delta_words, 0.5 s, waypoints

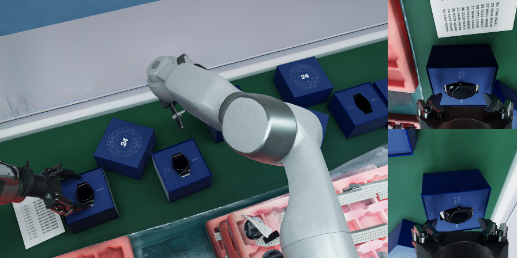R 96 947 652, 49 81 32, -36 -14 92, 83. L -273 949 391, 54 81 23, -38 -1 92, 83. Camera 1036, 0 86 52, 100 0 0

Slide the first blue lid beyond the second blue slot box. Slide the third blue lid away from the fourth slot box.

R right 1 up 32 near 2 tipleft 1 close 7 L left 7 up 32 near 3 tipnear 1 ccw 1 close 1
